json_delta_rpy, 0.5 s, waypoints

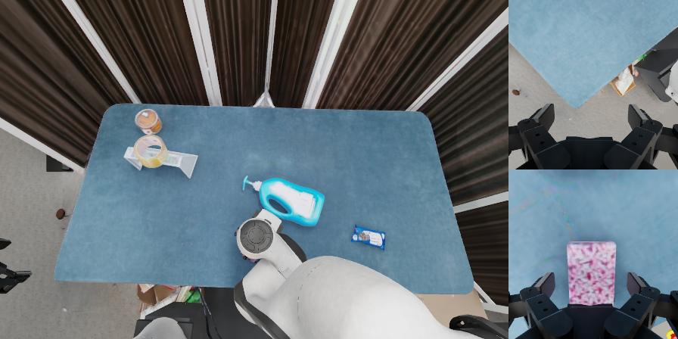R 296 -13 33, 1 0 -100, -51 -86 0, 85. L 221 501 315, 0 -1 -100, -65 -76 0, 85. Camera 240 -5 870, 36 1 -93, 5 -100 1

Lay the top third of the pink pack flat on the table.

{"right": {"position": {"x": -1.7, "y": 0.0, "z": -7.3}, "rotation": {"roll": 0.1, "pitch": 0.6, "yaw": -0.1}}, "left": {"position": {"x": 0.0, "y": -0.1, "z": -0.1}}}
